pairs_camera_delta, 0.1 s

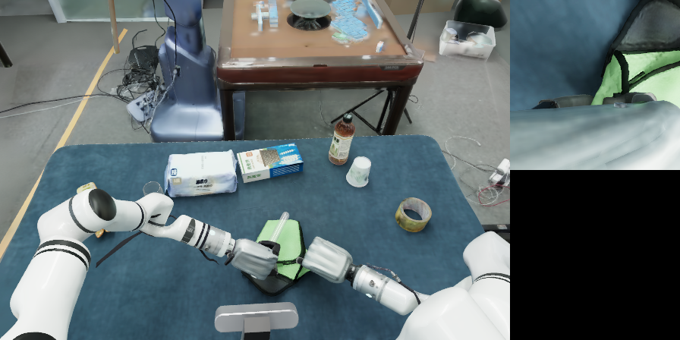R 155 258 916, -15 44 88, -88 -47 8, 0, tips 0 106 108, -12 115 137, -19 82 91, -37 86 78, -52 84 64. L 25 227 900, 30 6 95, 90 33 -30, 18, tips -30 95 114, -25 112 151, -7 82 92, 3 93 75, 22 93 73. Camera 910, -1 -65 -76

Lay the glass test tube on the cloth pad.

R: position x=+0 y=+0 z=+0 rotation rx=-0.1 ry=+0.0 rz=+0.0 grip=+1 thumb thumb_x=+0 thumb_y=+0 thumb_z=+0 index index_x=+0 index_y=+0 index_z=+0 | L: position x=+2 y=+6 z=+5 rotation rx=-0.3 ry=+0.0 rz=+0.3 grip=-18 thumb thumb_x=+0 thumb_y=+0 thumb_z=+0 index index_x=+0 index_y=+0 index_z=+0
